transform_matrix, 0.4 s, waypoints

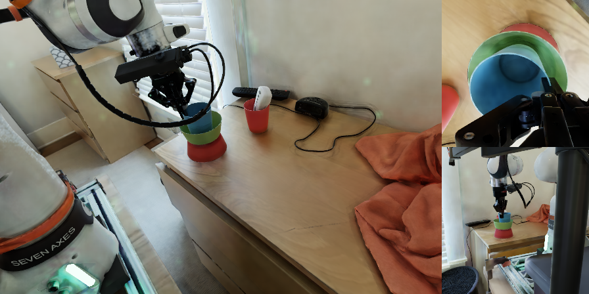R 341 147 131, 11 -10 -99, -71 69 -15, 3. Camera 115 -388 442, 40 68 -61, 78 -60 -16
matrix: -0.693 -0.712 0.108 0.341 -0.721 0.686 -0.099 0.147 -0.004 -0.147 -0.989 0.131; gripper: 0.003

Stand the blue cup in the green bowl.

matrix: -0.696 -0.711 0.097 0.347 -0.718 0.689 -0.103 0.151 0.006 -0.141 -0.990 0.128; gripper: 0.000
